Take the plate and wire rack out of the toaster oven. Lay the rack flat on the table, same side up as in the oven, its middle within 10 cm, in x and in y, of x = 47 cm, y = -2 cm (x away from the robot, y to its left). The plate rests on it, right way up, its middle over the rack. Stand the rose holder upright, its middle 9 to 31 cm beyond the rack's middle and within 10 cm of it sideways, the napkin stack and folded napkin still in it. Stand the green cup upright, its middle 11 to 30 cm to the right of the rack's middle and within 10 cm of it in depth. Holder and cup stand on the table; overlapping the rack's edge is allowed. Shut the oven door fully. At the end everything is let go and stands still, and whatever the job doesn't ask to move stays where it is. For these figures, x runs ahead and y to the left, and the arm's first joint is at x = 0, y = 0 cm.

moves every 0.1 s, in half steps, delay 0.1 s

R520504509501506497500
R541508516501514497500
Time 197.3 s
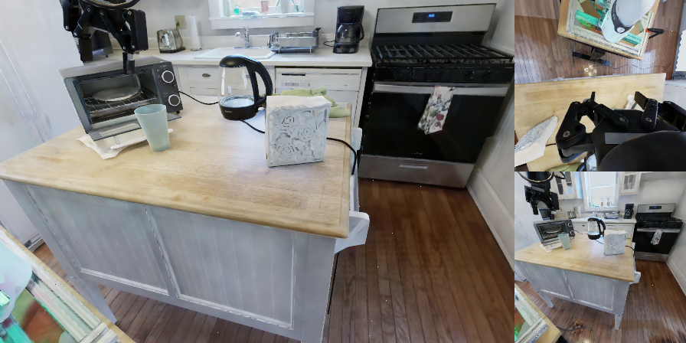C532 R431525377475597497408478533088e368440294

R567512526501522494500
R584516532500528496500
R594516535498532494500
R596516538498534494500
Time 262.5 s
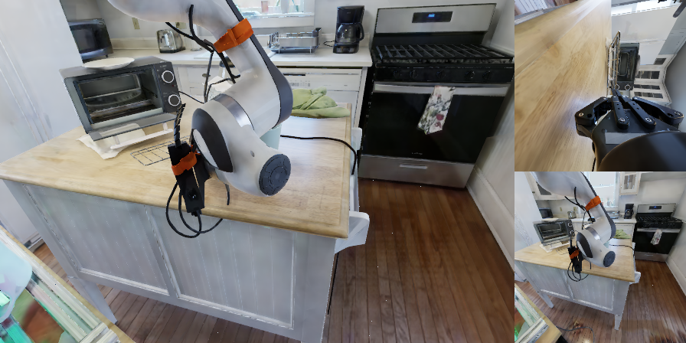C532 R453581405442526577485403522004e429462351

R520514506489496490496
R519510507490496492496
R519508507492496491496
R520512506489496490497
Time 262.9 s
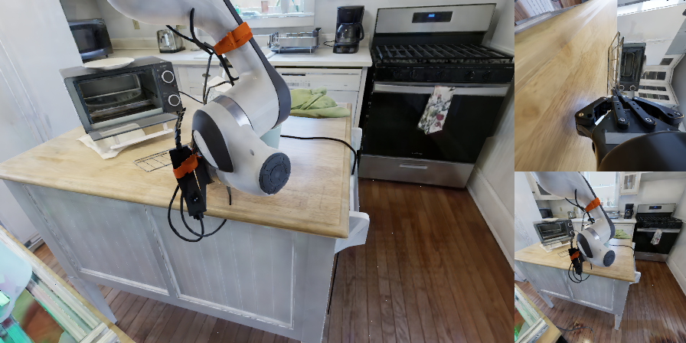C532 R453584405442530576483405524004e429463352

R520516506489496490497
R519522504486496490497
R521522503486498490497
R521522503486498490497
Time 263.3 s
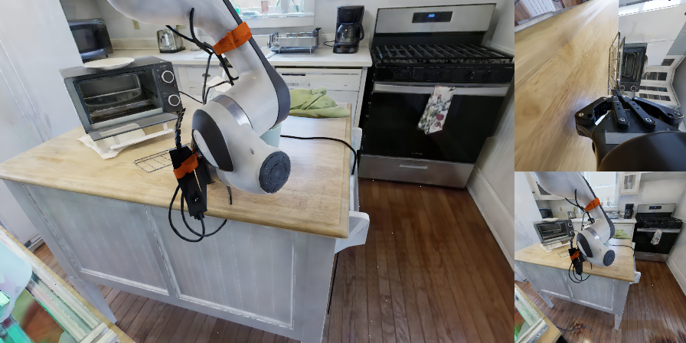C532 R453585405442531576482405525004e429463352

R521520503486498490496
R521518503487498491496
R519518504487498491496
R519516504487498491496
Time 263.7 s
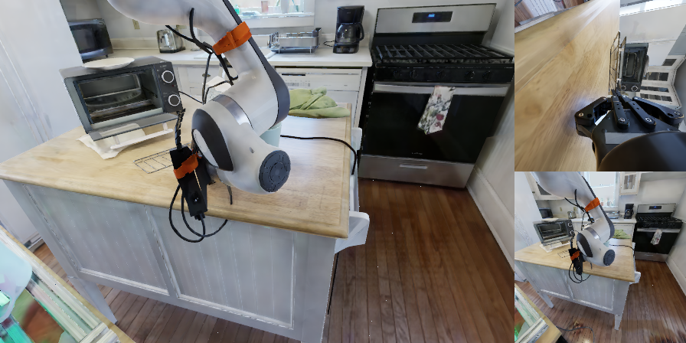C532 R453586405443532575481405526005e428463353

R518512503490498492495
R515506502492498495495
R512500500
R510498496
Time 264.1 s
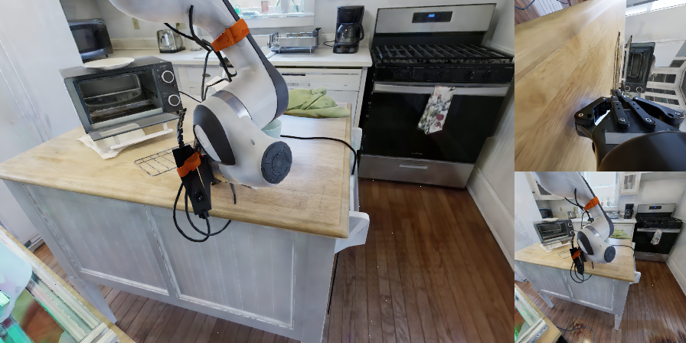C532 R455587406443537573477407529006e428463354

R507498496
R504498495
R501498497
hold
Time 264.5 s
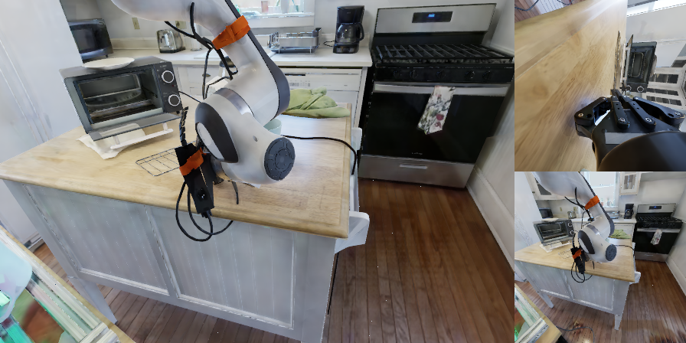C532 R456587406443538573476408530006e427463354

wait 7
R497498499
R496498500
R496498500501500502516
R496498500501500502516
R497498502501500502515
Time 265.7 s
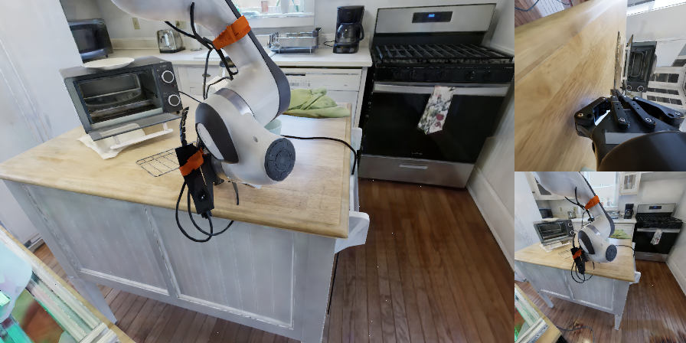C532 R456588405443538573477408531015e428463354

R498496504503500501507
R497494507
R497492507
R499492506
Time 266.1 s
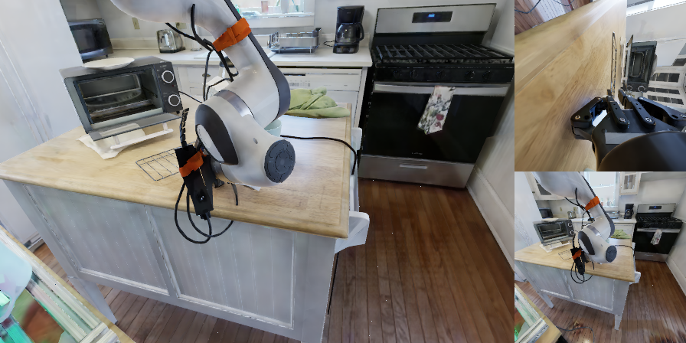C532 R456588405443538573478408531022e428463354

R500492504
R502492503
R502492503
R502492503
R502500503497500495500
R502506503491500489500
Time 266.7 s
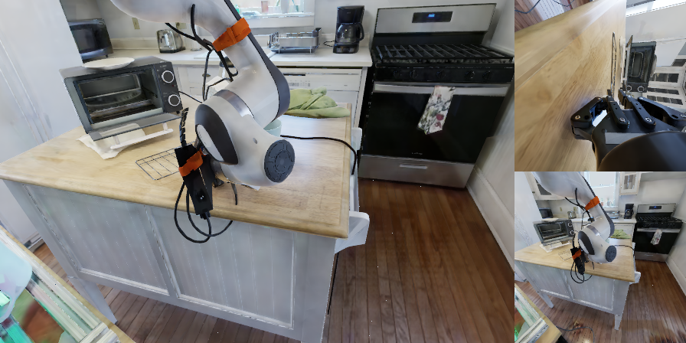C532 R455588405443538573478407531022e427463354

R503516501486500485500
R500524500479500482500
R505516485481500486500
R514506470484500489500
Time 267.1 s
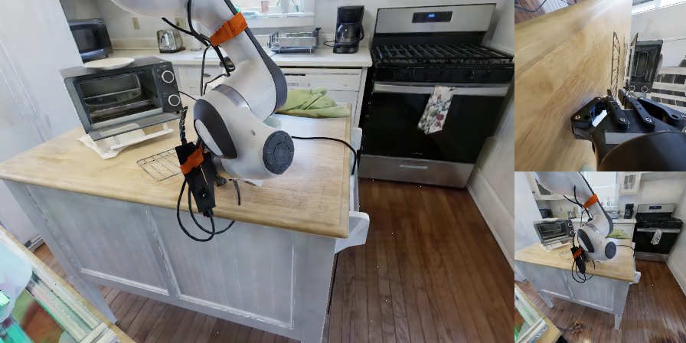C532 R457590406445545571472411535022e426461354

R513470465490500495500
R513440465494502499500
R492426491
R468422516498502504500
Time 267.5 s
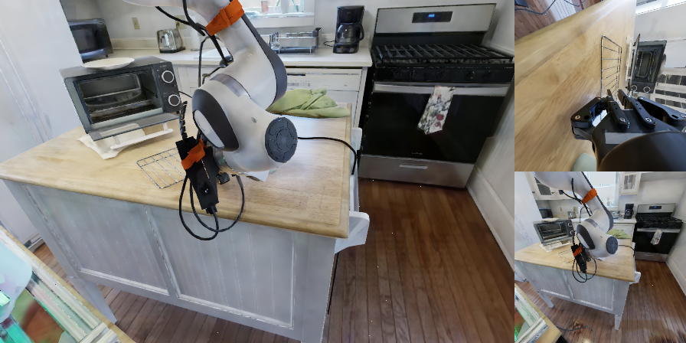C532 R460584403446547570470412536022e423457352

R444434536
R429448548
R423462554
R426470559
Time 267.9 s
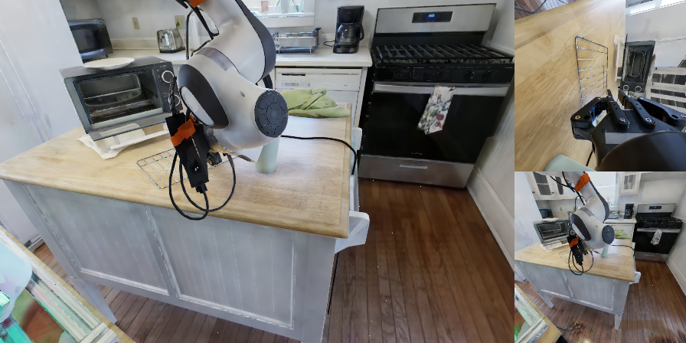C532 R452574410444545570472411535022e416451348

R432472560494504499500
R434470561497506499500
R438470559497506499500
R438470559496508498500
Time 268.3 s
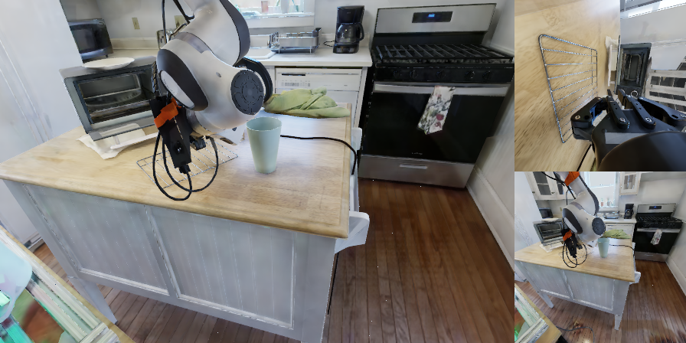C532 R442569419443544569472410534022e409447347

R441470559496508498500
R439468560494508499500
R439468560494508499500
R439468560494508499500
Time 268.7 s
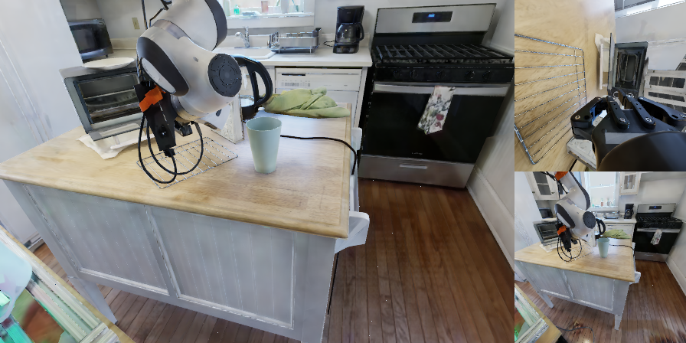C532 R433563429443544570472410534022e403443344

R439470560497508499500
R438470559497506499500
R440472558497506499500
R442472558494508499500
